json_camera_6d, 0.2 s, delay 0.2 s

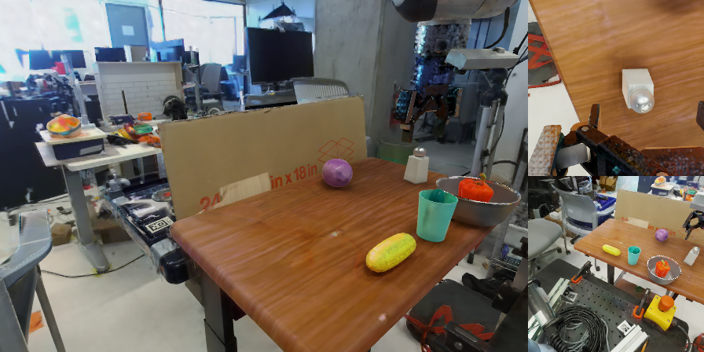R 336 -77 645, 2 93 37, -91 16 -37, 88. Camera 253, -1 -94 -35
{"arm": {"position": [0.336, -0.077, 0.645], "rotation": [0.405, 0.329, -0.853, -0.914, 0.162, -0.372], "gripper": 0.088}}

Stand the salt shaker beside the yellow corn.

{"arm": {"position": [0.337, -0.075, 0.649], "rotation": [0.414, 0.313, -0.854, -0.910, 0.159, -0.383], "gripper": 0.088}}
